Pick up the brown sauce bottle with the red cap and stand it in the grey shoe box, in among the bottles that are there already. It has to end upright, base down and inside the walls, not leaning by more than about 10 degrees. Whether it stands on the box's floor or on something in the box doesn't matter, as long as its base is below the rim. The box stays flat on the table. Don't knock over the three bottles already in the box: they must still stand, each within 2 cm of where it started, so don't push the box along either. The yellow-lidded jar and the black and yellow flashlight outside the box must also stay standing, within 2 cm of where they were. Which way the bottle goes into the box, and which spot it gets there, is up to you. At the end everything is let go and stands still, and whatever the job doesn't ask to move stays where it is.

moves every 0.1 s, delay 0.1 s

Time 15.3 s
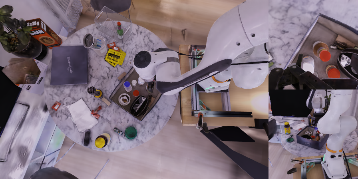C580 R529699296525597499492501400088e606561306

R503483499
R504494499
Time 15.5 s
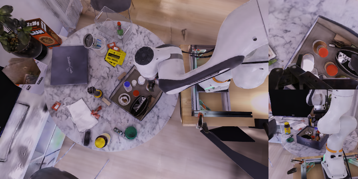C580 R529693296524597499492501400088e611560306

R502498499
R499498499
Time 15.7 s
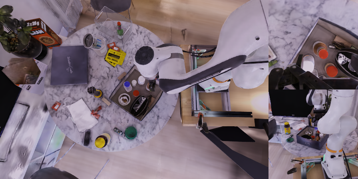C580 R531693296525597499492501400088e612559306

R497498499
R497498498
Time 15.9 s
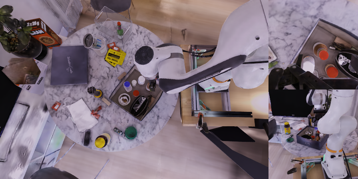C580 R531693297526597499492501400088e612559306

R498499498
R499501497
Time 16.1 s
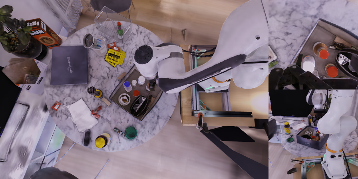C580 R530692297526597499492501400088e612559306

R499501498
R499502499
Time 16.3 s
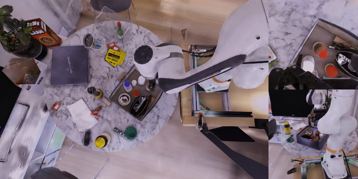C580 R530692296526597499491501400088e612559306

hold
hold
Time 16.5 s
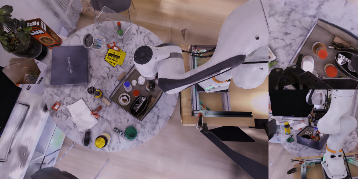C580 R530692296526596499491501400088e611559306

hold
hold
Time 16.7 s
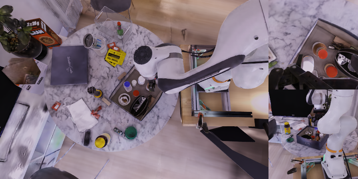C580 R530692296526596499491501400088e611560306

hold
hold
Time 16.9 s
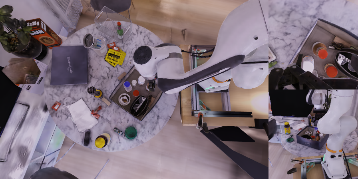C580 R530692296526596499491501400088e611560306

hold
hold
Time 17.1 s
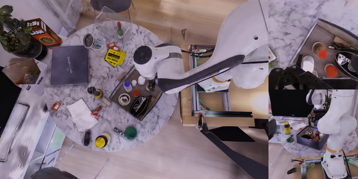C580 R530692296526596499491501400088e611560306

hold
hold
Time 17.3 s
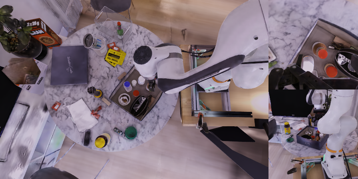C580 R530692296526596499491501400088e611560306

hold
hold
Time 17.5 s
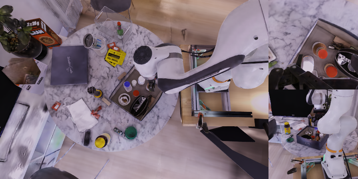C580 R530692296526596499492501400088e611560306

hold
hold
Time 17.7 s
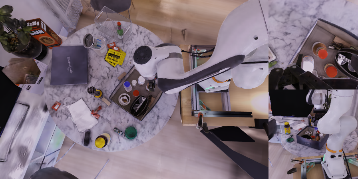C580 R530692296526596499492501400088e611560306

hold
hold
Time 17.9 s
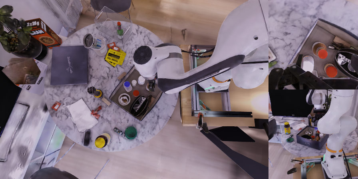C580 R530692296526596499492501400088e611560306

done
